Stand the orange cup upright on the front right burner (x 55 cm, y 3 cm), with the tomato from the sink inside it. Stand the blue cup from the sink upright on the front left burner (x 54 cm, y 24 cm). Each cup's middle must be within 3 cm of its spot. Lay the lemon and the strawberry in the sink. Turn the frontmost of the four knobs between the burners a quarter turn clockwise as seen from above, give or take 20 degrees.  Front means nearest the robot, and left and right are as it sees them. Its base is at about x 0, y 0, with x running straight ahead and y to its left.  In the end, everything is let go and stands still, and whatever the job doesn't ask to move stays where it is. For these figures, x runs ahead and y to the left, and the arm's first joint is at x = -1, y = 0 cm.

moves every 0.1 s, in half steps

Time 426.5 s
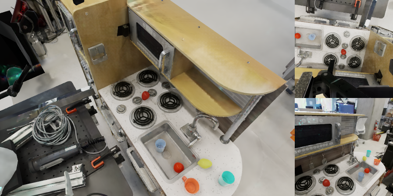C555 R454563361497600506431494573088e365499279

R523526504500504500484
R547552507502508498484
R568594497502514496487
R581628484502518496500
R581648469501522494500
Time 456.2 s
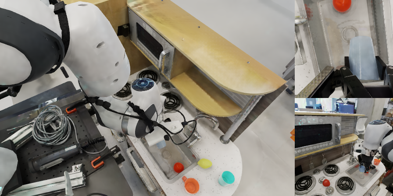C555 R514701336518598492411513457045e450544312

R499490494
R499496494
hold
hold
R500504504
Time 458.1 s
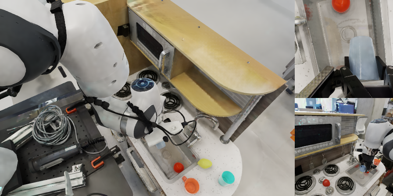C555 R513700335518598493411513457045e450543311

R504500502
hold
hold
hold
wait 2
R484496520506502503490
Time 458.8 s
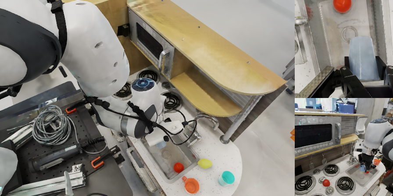C555 R514700336518598493411513457045e450543310

R468492540513502509490
R444488576526502515490
R422484601535502523490
R413478610541500526490
R411474612543500526490
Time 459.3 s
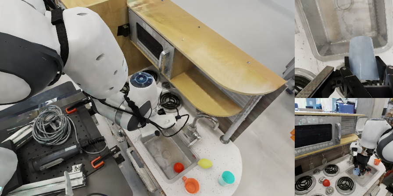C555 R503699352508599508408511462045e452544304

R413474614545500525490
R414476618547498525490
R416478623547498525490
R421478625549498523490
R425476628549498523490
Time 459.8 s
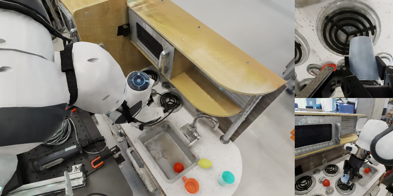C555 R487697375492594534406504465045e456551291

R429474630550498521490
R432472634550500521490
R438470635552500519490
R446468640554502518490
R455468645556502516490
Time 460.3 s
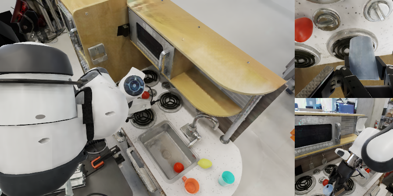C555 R469694399477579556406497465045e460569283

R474488635550504513490
R489506624541504508490
R509522590530504503490
R523528562520504498490
R530524537514504495490e495552515
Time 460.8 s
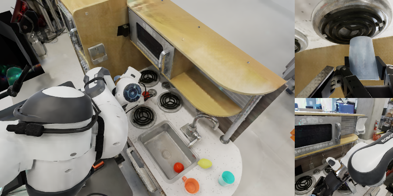C555 R462699415471566569406495465045e460590282

R535516523509502493490
R533506513507502491490
R531504505505502489490
R526504495503502490490
R521504488503502490490
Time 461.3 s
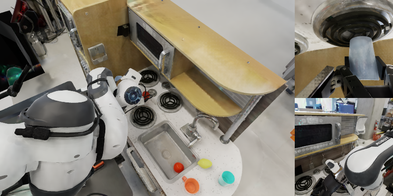C555 R462701417471564571406496465045e460594283

R521504488503502490490
R521504488503502490490
R521504488503502490490
R521504488503502490490
R521502488503502490518
R521502488503502490518
R521502488503502490518
R521498492503502490512
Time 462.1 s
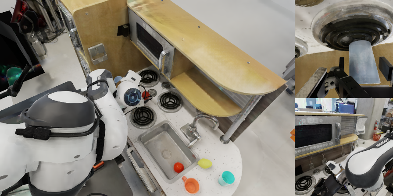C555 R463703416472565571406497465062e460594283

R520490498503502492500
R516486500
R510486501
R506488499
R502490500
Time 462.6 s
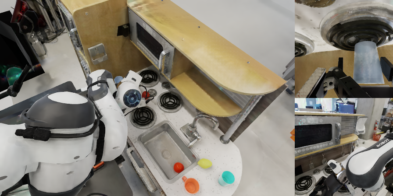C555 R465702416475564572406501466063e460594283

R500492500
R498494498
R496496498
R496498496
R496498496
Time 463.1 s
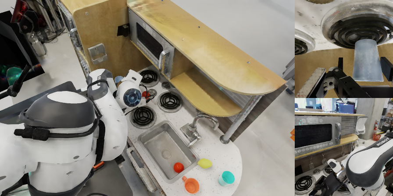C555 R465701416475564572406501466063e460594283

R496500498
hold
hold
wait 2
R497486474
R497470448
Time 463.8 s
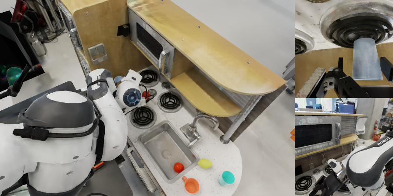C555 R465701415474564572406501466063e460592282

R517464430494512501500
R538462418490524497500
R567478433479544496500
R584494453471558495500
R592504472465568496495
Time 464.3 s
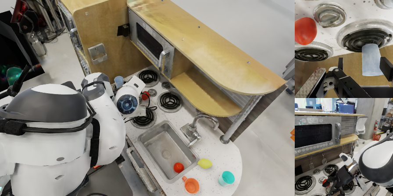C555 R475698402490570571401497489063e460580280

R597506488461570496495
R600502496462570498495
R602496495464570500500
R592492494470562499500
R578494494478552500500
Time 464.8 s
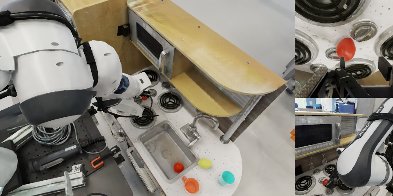C555 R492699398516585551406498533058e457562309

R546496497488532499500
R522502496494518501500
R506510495498508500500
R500516496
R494518501
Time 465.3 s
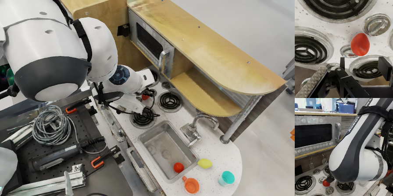C555 R497697397522587545410500543058e454557317

R492516505
R491514507
R491514507
R493514507
R494512505
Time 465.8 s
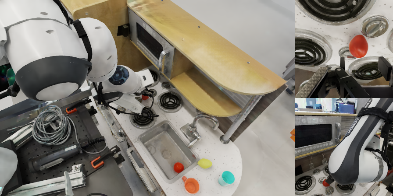C555 R496698397521587545410500543058e454557317

R500508504
R504504504
R506500503
R506498503
R504498504
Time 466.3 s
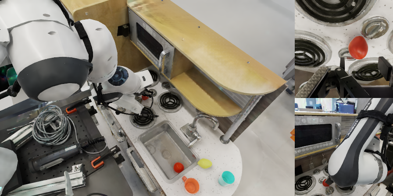C555 R496699397522587545410500543058e454558318

hold
hold
hold
hold
hold
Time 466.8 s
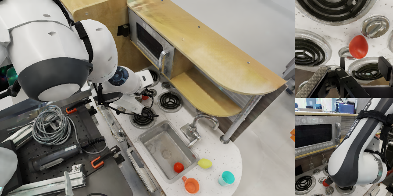C555 R496699398522586545410500543058e454559318

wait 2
R511520513
R523538530
R524554536
R520564538
R513562533
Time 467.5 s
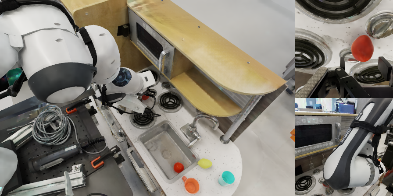C555 R499705402523586545410501543058e454565321

R511554527
R510542519
R510534515
R505526510
R503520506
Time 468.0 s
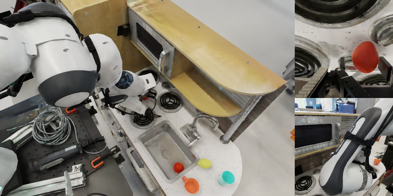C555 R500711405523586546410501544058e454572324

R496514498
R489508493
R491504493
R491502495
R493502495
R493502495
R493502495
R493502495
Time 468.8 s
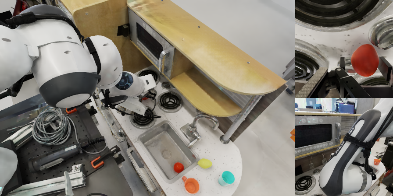C555 R500712405523586546410501544058e454573324

R493502495498498502460
R493500495498498502460
R493500495498498502460
R496498496498498502460
R496498496498498502462
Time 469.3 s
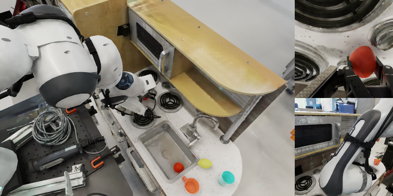C555 R500713405522586545410501544038e454573324

R496498496498498502462
R496498496498498502462
R496498496
R497498494
R498498496
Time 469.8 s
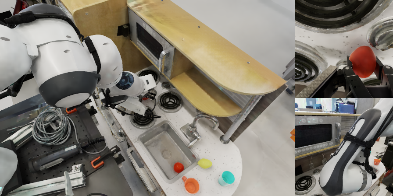C555 R499713404521587545410500543038e454572324

R500498496
R493480487
R486462479
R489446467
R492434459
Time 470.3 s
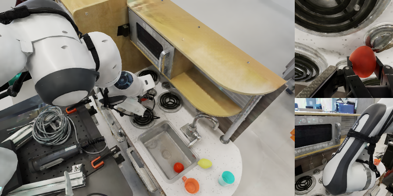C555 R497710401520588544409499542038e454569322

R498438462
R501448468
R503462486506502495490
R504476502506502495490
R510484517506502495490
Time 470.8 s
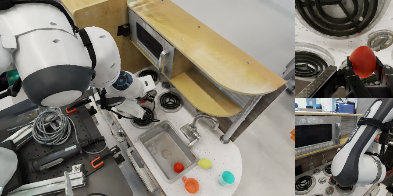C555 R497704394519588543410499543038e455561317

R515486527505502493490
R515488527505502493490
R517488524505502493490
R517488524505502493490
R517488524505502493490
R517488524505502493490
R517488524505502493490
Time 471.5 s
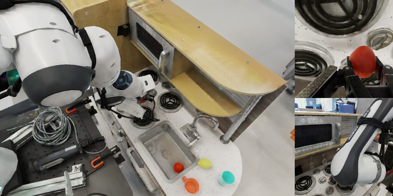C555 R497703395520588544410499543038e455561317

R514490521505502493490
R512496515
R507502509
R502506504
R500508502
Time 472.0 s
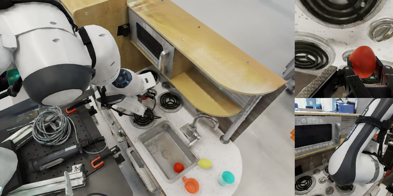C555 R499702397522587545410500543038e455562318

R500508500
R500506500
hold
hold
hold
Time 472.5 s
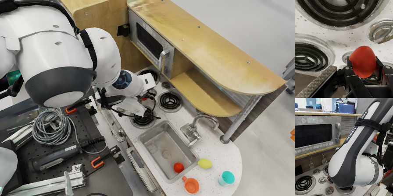C555 R499703397522586545410501543038e455562317

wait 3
R493476491
R488456483
R489450449494484505490
R487448413489468507490
R491466374483450508490
R494484348479438510490
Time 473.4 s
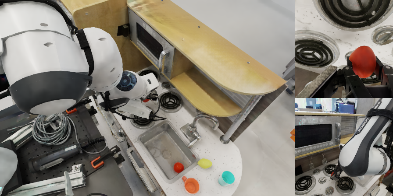C555 R500698389516588545405502530038e456557309

R501500337477432508490
R506508341477430508490
R525514357476430504490
R545518373476428502490
R567532392478428500490
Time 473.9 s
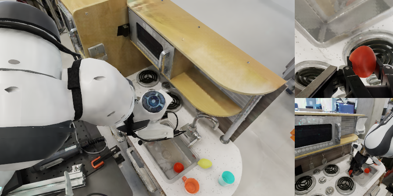C555 R506702360497594535401501488038e458555289

R583548405478428498490
R575582428484444500490
R559610448488460501490
R535620470494476503490
R518618484496486502490
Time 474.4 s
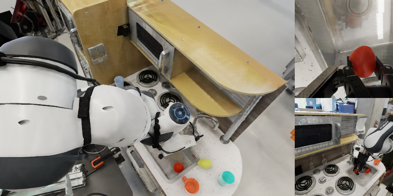C555 R517717347490596525408501461038e460567286

R507596493496490502490
R506574497496492502490
R506552497496494500490
R506538495496494500490
R501528492496494500490
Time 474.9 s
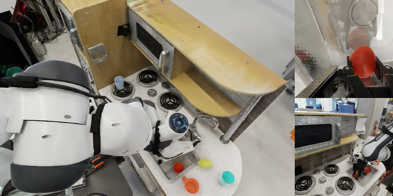C555 R517727348490596525408500460038e461578287

R497524492496494500490
R495518490496496500490
R493514491496496500490
R491512489
R489510489
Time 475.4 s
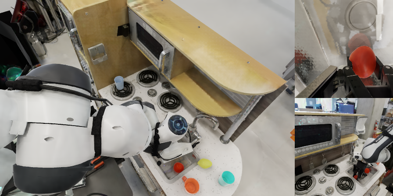C555 R516729347489596525408500460038e461579287

R489508491496496498517
R491506493496496498517
R493504495498496498517
R493502495498496500511
R493502495
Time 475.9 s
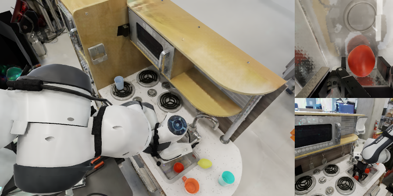C555 R516730347489596524408500460055e461580287

R493502495
R493502495
R494500497
R496498496
R498496498
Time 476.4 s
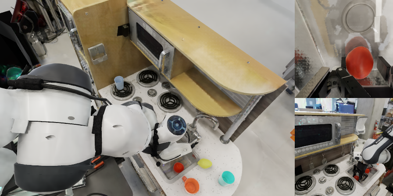C555 R515730346488597523409499458055e461580288

R500496498
R500496498
R500496498
R500496500
R500496500
R500496500
R498496500
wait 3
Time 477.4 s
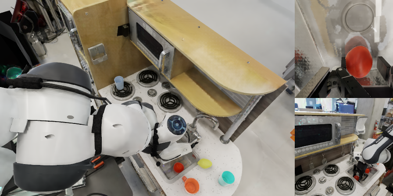C555 R515730346488597523409499458055e461579288

hold
hold
hold
R491480491
R480460480
R490422463
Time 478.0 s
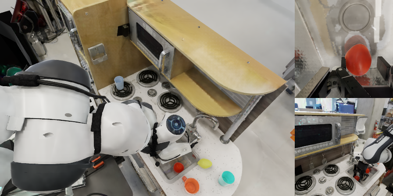C555 R514728345489597523409499458055e461576287

R503392449
R534388424494498497514
R555394408489492495514
R570434396479484494511
R579474391473476491500
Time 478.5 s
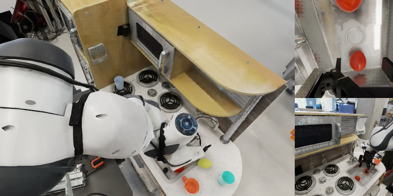C555 R524711330493598517411502455069e459562282

R578508401471476489500
R578532415471476489500
R564536439475480491500
R556536456481484494500
R536530476488488497500
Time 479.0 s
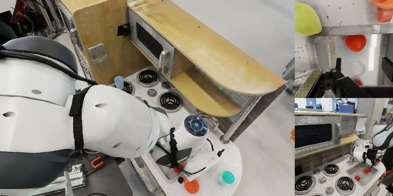C555 R535711316500600503416501446069e460563285

R523524486492492499500
R513522491494496501500
R509520493494496503500
R508520495496498502500
R508520495
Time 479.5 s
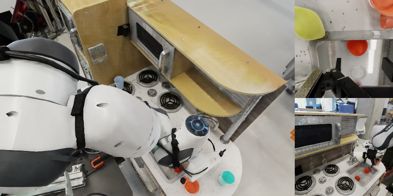C555 R536712315500600502417501444069e460564285

R508520495
R508518497
R506514501
R504506504
R503500506
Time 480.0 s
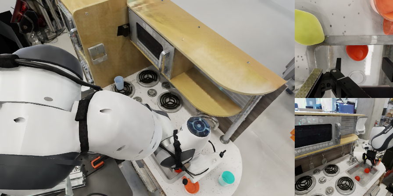C555 R537715314500600500418499443069e460567285

R500496504
R498494502
R498496498
R496496496
R496496496
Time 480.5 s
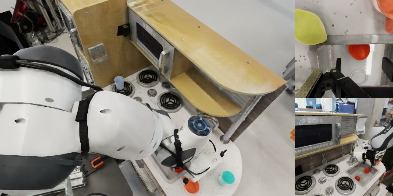C555 R538714315500600500417500444069e461567285

R496498496
R496498498
R494498501
R494498501
R494498501
R496498500
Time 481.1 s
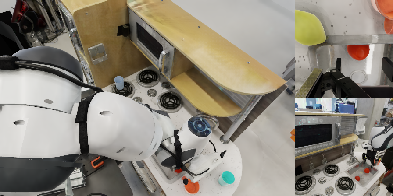C555 R537715315499600500417500444069e460567285

R496498500
R498496500
R500496500
R500496498
R500496498
R500496498
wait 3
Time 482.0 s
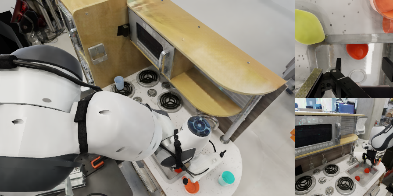C555 R537714315499600500417499444069e460567285

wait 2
R512520503
R525538505
R523558506
R521574506
R517578506
R515574507
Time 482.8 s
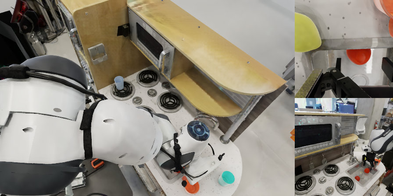C555 R537721314498600501417499445069e461572285

R517562504
R519554504498496496500
R516544502498496496500
R514538501498496496500
R508530499498496496500
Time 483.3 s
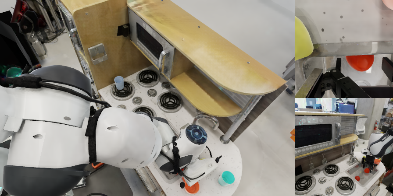C555 R536726315498600501416498445069e461578285

R502526500498496496500
R504522500498496496500
R506520501497496494500
R508518503497496494500
R508518503
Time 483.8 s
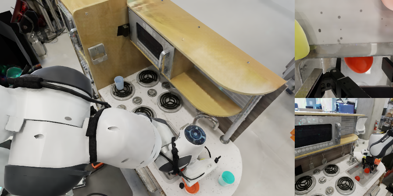C555 R536727314498600500417498444069e461578285

R506516503
R506516503
R506516501500498498460
R506512501500500498460
R508508501500500498460
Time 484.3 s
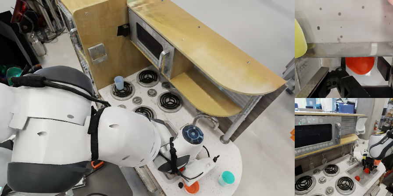C555 R535729315499600500418499443051e461579287

R510504499500500498460
R506502501500500500460
R504502500500500500460
R502502498500500500460
R502502498500502500460
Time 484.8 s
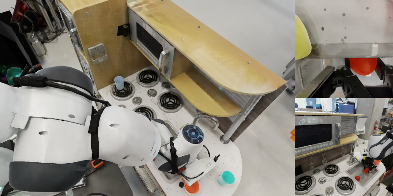C555 R536729315500600499418500443044e461579287

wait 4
R487484495
R473468491
R469438489
R465408488
R465390488
R464382486
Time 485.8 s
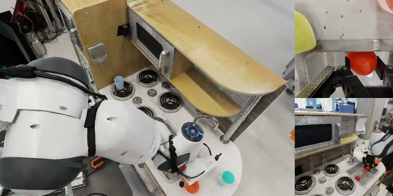C555 R536722314502600499418501443044e461573286

R461396488
R459414490501500506490
R461440494501500506490
R466460498501500508490
R476472502503500508490
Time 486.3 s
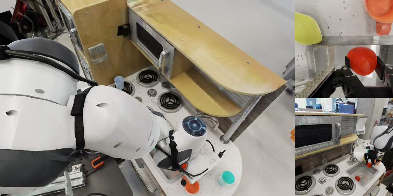C555 R536712313503600499418502443044e460563285

R485478506503500508490
R484478504501500508490
R484480502501500508490
R482480502501500508490
R482482502501500508490
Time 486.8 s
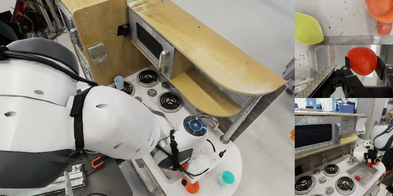C555 R537712313503600499418502443044e460563284

R482482502501500508490
R482482502501500508490
R484482502
R488484499
R490488499
